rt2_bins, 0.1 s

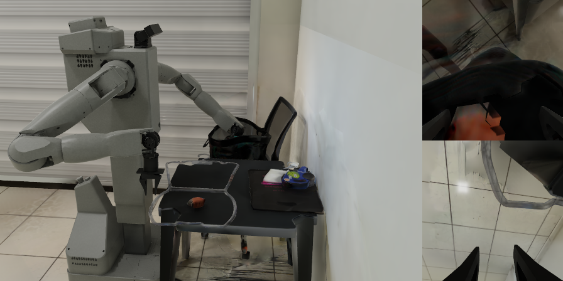R 212 -414 135, -1 -19 -98, 99 14 -4, 33. L 471 411 -86, -21 -40 -89, -80 60 -8, 87. Camera 589 -1689 830, -10 93 -34, 99 11 0

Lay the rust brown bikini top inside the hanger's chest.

0 128 128 128 128 128 128 159 128 129 128 130 128 128 5
